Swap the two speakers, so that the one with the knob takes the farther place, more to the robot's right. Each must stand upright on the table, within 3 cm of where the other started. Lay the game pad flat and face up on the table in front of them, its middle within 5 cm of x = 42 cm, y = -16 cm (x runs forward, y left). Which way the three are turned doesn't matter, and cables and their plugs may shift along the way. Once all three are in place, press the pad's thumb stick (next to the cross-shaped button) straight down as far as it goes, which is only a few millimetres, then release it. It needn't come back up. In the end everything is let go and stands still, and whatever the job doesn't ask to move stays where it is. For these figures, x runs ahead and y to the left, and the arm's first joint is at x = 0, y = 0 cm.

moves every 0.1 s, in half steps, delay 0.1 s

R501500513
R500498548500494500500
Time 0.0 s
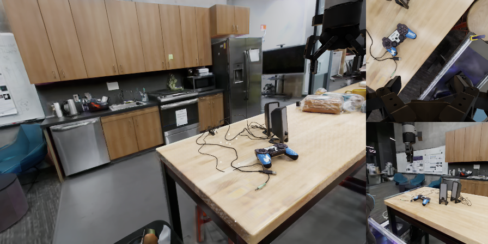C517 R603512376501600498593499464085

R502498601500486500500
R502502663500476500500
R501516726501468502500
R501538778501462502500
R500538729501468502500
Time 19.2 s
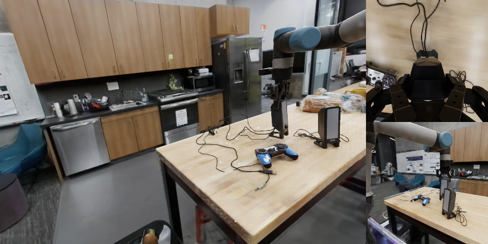C517 R601549442500600500577500564058

R539512681498550501490
R536516658498544501490
R526516612498532501490
R515514569498520501490
R508510536498510501490
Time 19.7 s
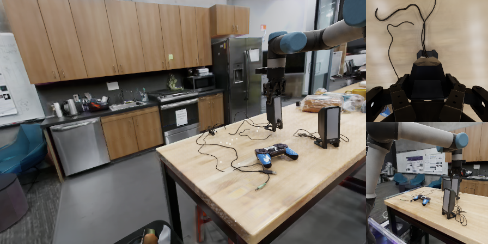C517 R606550465500600500589500546058

R503508518
R501508508
R502506504
R501506502
R500504500
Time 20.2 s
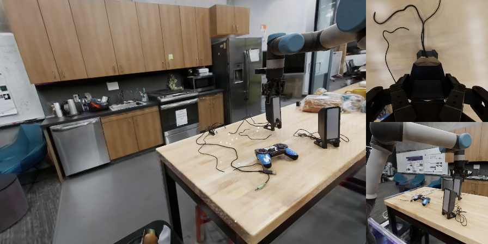C517 R607550468500600500590500543058

hold
hold
hold
hold
hold
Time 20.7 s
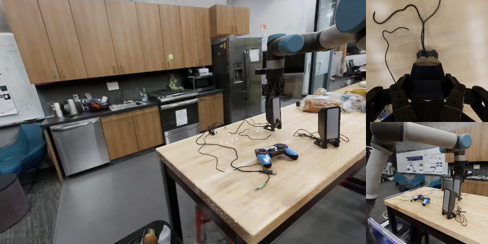C517 R607551468500600500590501543058

hold
hold
hold
hold
hold
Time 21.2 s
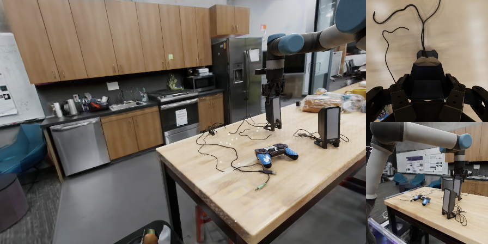C517 R607551468500600500590501543058

hold
R500510500
R500522500
R500534500
R500540500
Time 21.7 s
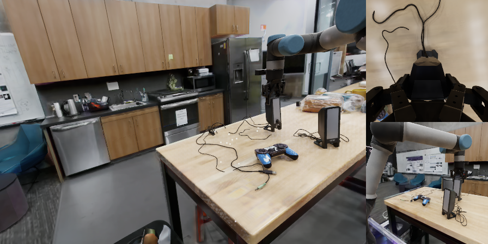C517 R607552468500600500590501543058

R500536500
R500530500
R500524500
R501518502
R501514502
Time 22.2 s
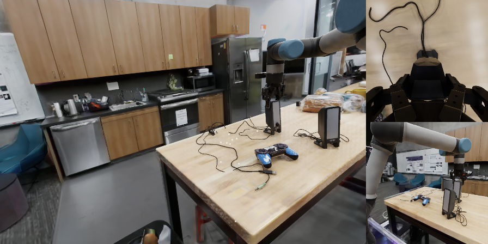C517 R607556468500600500590500543058

R501510502499500498527
R501506502499500498527
R500494500499500498527
R498482501500500500527
R498470501500500500521
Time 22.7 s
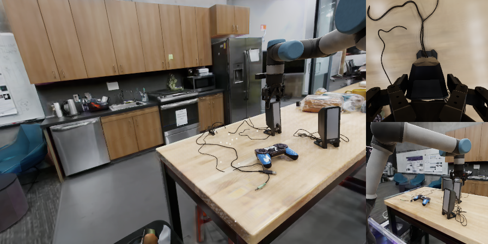C517 R607556468500600500590500543071

R498460501500500500506
R498452501
R498446501
R498444501
R498446501
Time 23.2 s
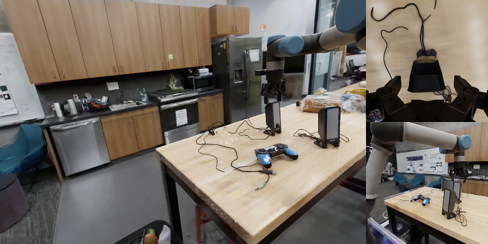C517 R607551468500600500590500543085

R498456501
R497468499
R497480499
R497486499
R498490501
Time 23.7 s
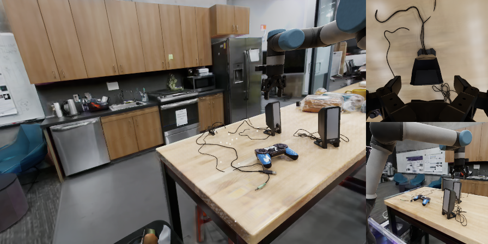C517 R607546468500600500590500543085

R498492501
R498492501
R498496501
hold
hold
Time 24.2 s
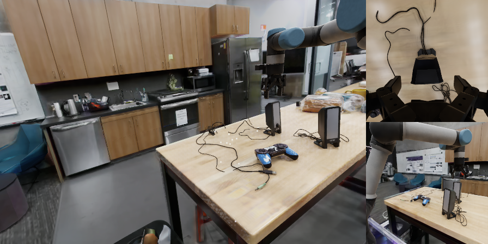C517 R607545468500600500590500543085

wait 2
R515498490500504500500
R549492461500512500500
R595486416498524501500
R639484365498538501500
R669488317498550501500
R638492345500542500500
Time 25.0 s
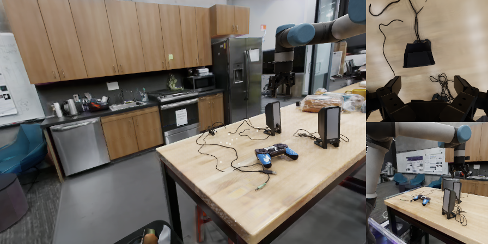C517 R616543460500600500594500535085

R633504323500544500500
R620514317500544500500
R607524318500544500500
R584526345500538500500
R555522391500526500500
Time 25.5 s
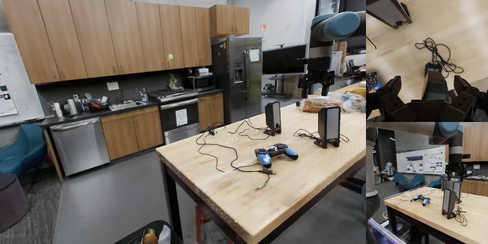C517 R636543433500600500599500512085

R531516433500516500500
R515512464498508501500
R510508481
R505506491
R504506494
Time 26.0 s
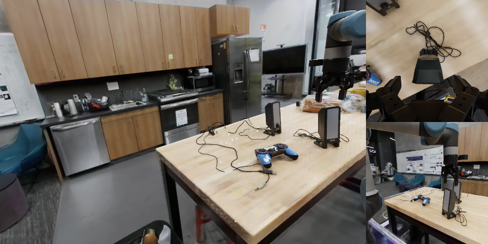C517 R641545423500600500600500504085

R503506497
R501504497
hold
hold
hold
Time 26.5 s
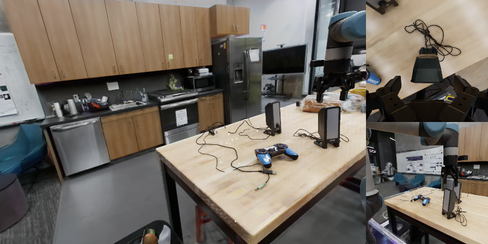C517 R642545422500600499600500503085

hold
R499512503
R499524503
R499534503
R499544503
R499548503
R498548501
R498546501
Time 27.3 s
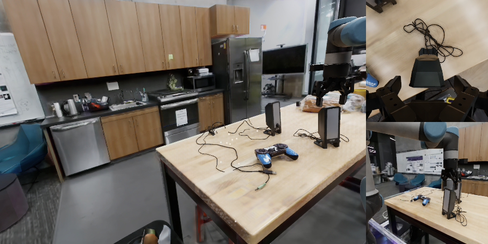C517 R642550422500600500600500503085

R498544501
R498540501
R499534503
R499524503
R499516503
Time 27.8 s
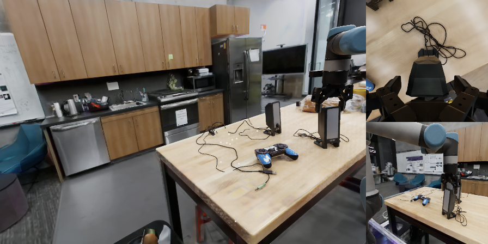C517 R642556422500600500600500503085

R499508503500500500460
R498502501500500500460
R498498501500500500460
R498494501500500500460
R500492500500500500460
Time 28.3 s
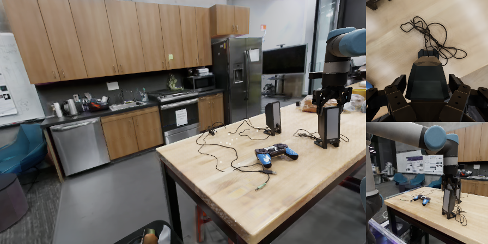C517 R642557422500600500600500503063

R500490500500500500460
R501478502500500500460
R503466503502500499460
R504456505
R506448504
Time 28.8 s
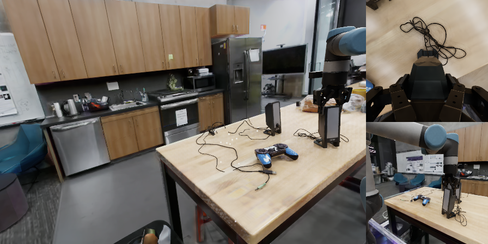C517 R642556422500600499600500503058

R506454504
R506464504
R505474502
R503482503
R503486501
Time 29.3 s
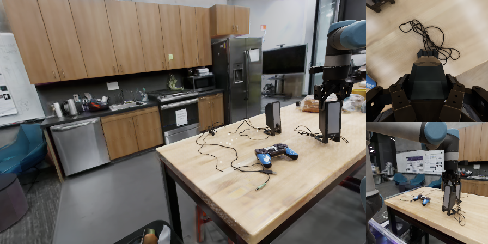C517 R642551423500600499600500503058

R503488501
R503488501
R503492501
R500496500
R500498500
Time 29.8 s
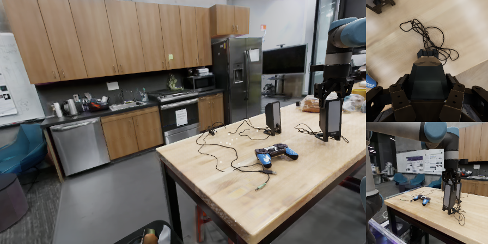C517 R643550423500600500600500503058

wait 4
R486498502498492501490
R449488508498472501490
R396472514498442501490
R338456516500410500490
R288442511500384500490
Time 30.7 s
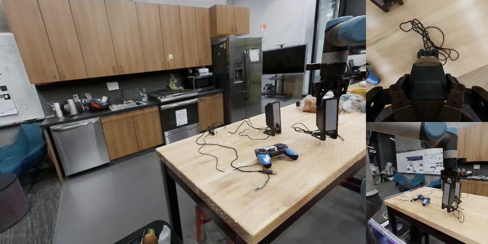C517 R637548424500600500599500514058

R255432498500366500490
R303446494500394500490
R307448482498396501490
R327454473498406501490
R356462475498422501490
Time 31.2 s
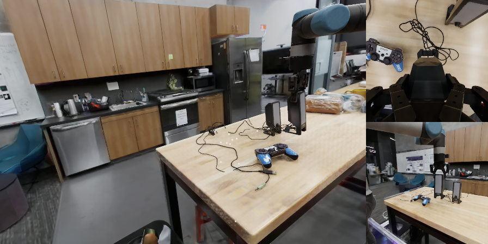C517 R607539424500600500575500566058

R397474480500444500490
R436486487500466500490
R465494493500482500490
R481498497500490500490
R490500497
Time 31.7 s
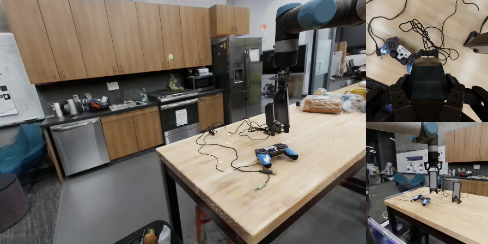C517 R592534421500600500554500584058

R496502500
R497502499
hold
hold
hold
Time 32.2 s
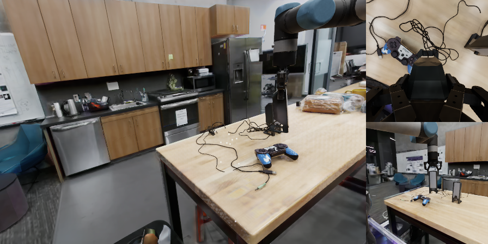C517 R591534421500600500552500585058

hold
R502504506498498501490
R505514517500488500490
R511526537500474500490
R518540555500458500490
R526554574500444500490
R530564585500434500490
R533570590500430500490
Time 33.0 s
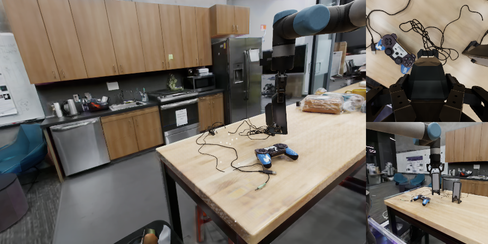C517 R593539426500600500538500592058

R534570588500432500490
R531562576500440500490
R526550559500454500490
R518532540502470499490
R512518525502482499490
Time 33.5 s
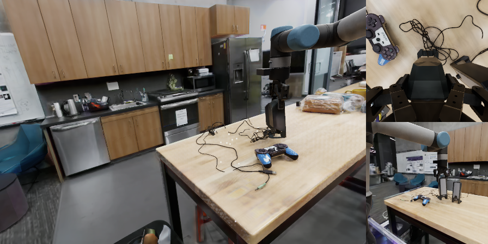C517 R597549438500600499506501600058

R508508514502492499490
R506504509
R506500504
R506500504
R505500502
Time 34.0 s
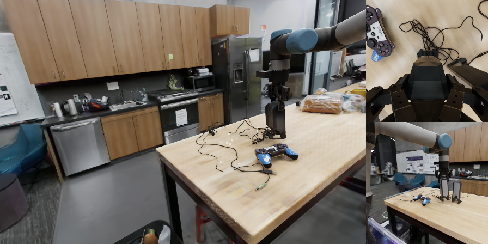C517 R598551440500600500500500600058

hold
hold
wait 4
R497512499
R497524499
R497536499
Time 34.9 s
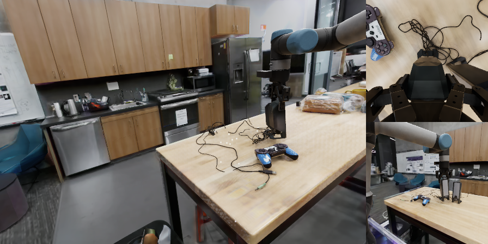C517 R598551441500600500501500600058

R497542499
R497536499
R497528499
R497520499
R497514499
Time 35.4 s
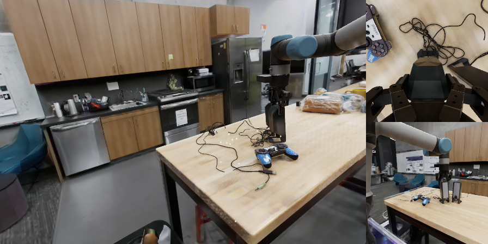C517 R598556441500600500501500600058

R497510499
R497506499500498500515
R498502501500498500515
R498488501500498500515
R498476501498500501515
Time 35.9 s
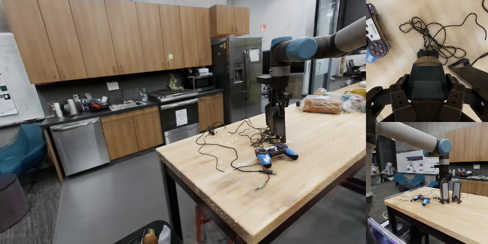C517 R598557441500600500501500600060

R497464499498500501511
R497456499
R499450498
R500446500
R500444500
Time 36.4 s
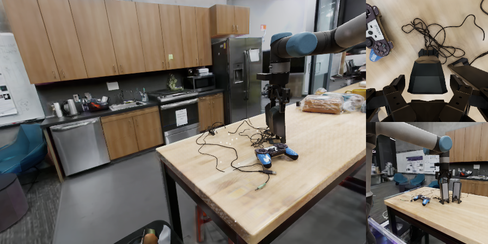C517 R598553440500600499501501600073

R498450501
R500458500503500501512
R500468500503500501512
R500476500502500499512
R500482500502500499512
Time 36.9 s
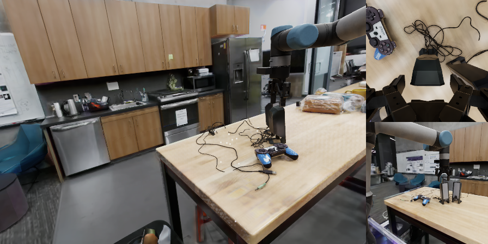C517 R598547440500600499501501600079

R500486500
R500490500
R498490501
R498492501
R497494499
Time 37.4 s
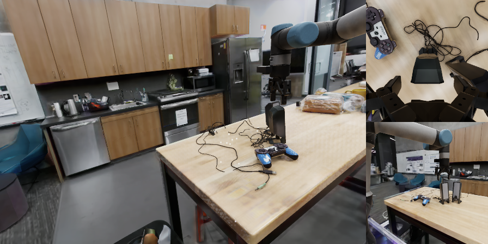C517 R598546441500600500501500600085

hold
hold
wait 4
R486502477500494500500
R463502435500484500500
R452504414500478500500
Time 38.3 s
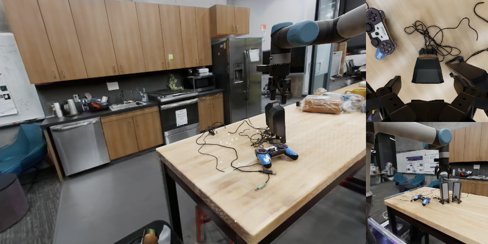C517 R598545440500600500500500600085

R458504422500482500500
R468504444500486500500
R483502468500492500500
R491502484
R497502493
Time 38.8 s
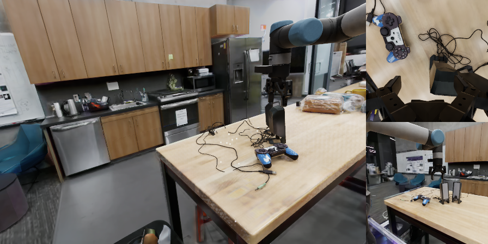C517 R592545430500600500492500600085

R498502496
hold
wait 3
R493514492498498501500
R472548468498490501500
R448594431500480500500
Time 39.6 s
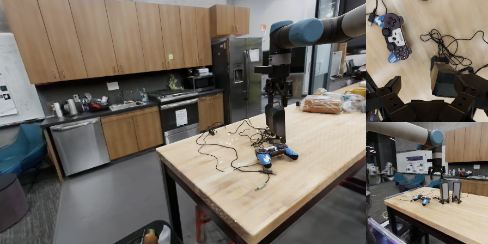C517 R592546429500600500491500600085

R425638390500472500500
R414664358500466500500
R418666348500466500500
R437638366500470500500
R458596403500480500500
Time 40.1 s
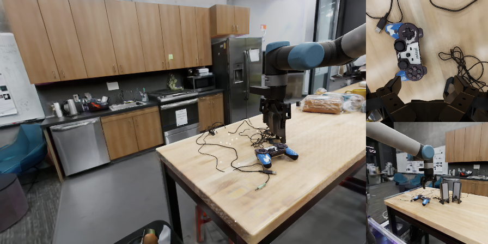C517 R581565413500600500477500597085

R477556438500488500500
R489530468500494500500
R494514485
R498506494
hold
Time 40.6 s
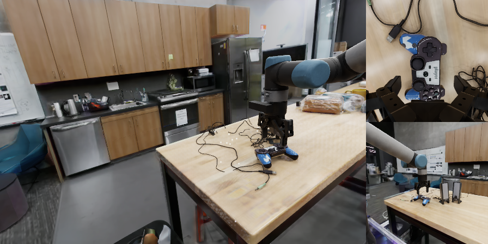C517 R577575404500600500470500595085

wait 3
R500510500
R500522500
R502534499
R502544499
R502548499
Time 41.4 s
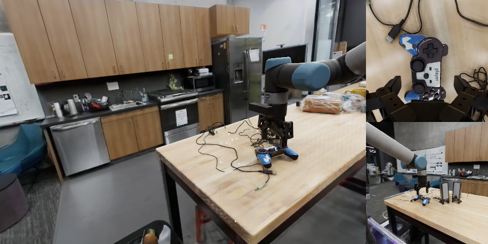C517 R577577404500600500470500595085

R502548499
R502546499
R502536499
R502526499
R502518499
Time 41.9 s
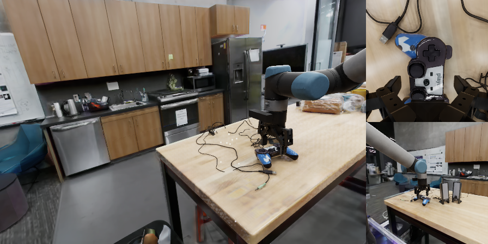C517 R577583403500600500470500595085

R503510501498498501460
R503504501498498501460
R503500501500498500460
R503496501
R502492499500500500460
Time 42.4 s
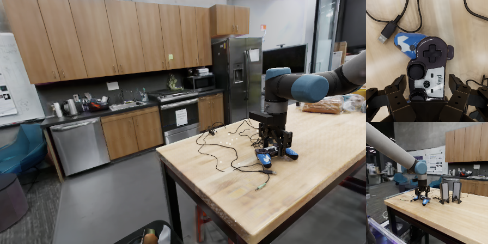C517 R577584403500600500469500595062

R502490499500500500460
R502478499500500500460
R501466502500502500460
R501456502
R500448504
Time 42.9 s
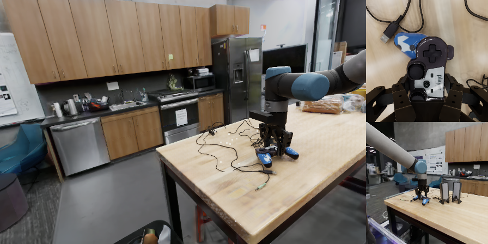C517 R577583403500600499469501595055

R500446504
R500454504
R500464504
R499474503
R501482502
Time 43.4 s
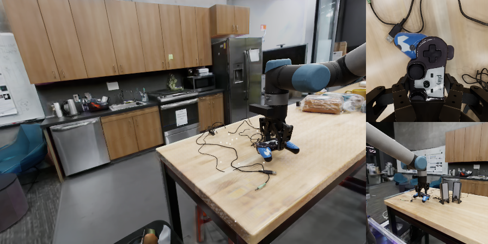C517 R577577403500600499469501595055

R501486502
R501490502
R500490504
R500492504
R500494504
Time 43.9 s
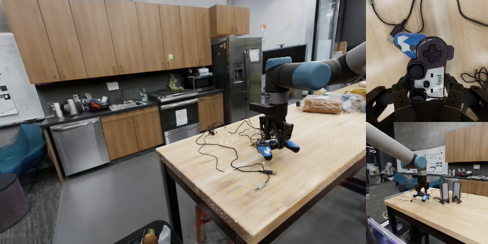C517 R577576403500600499470501595055

R501496502
hold
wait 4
R513502505
R551504520500496500490
R608504538
